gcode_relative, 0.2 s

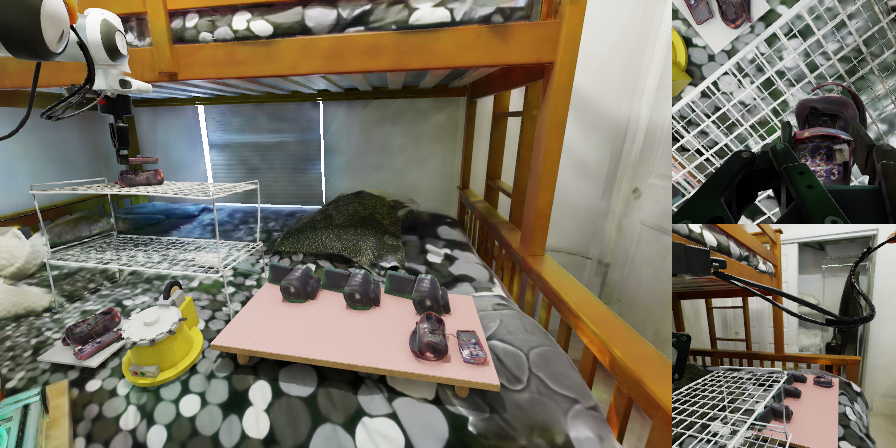R 302 589 421, -5 -2 -100, -2 100 -1, 45. Camera 217 -471 509, 57 77 -30, 80 -60 -2

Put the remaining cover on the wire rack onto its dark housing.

G91 G1 X-0.1 Y0.4 Z-5.6 A-0.2 B0.1 C-0.1 S4.4
